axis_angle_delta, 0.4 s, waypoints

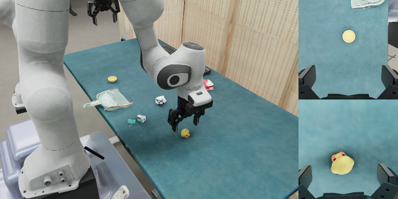R 443 -285 49, 1 -1 -100, -100 1 -1, 85. L 329 256 312, 1 -2 -100, -100 -2 -1, 85. Camera -1 -862 677, 37 73 -57, 89 -45 0

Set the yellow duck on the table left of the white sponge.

right position: 0.3 -0.1 -1.8; rotation: 0.76 -0.22 0.62 0.6
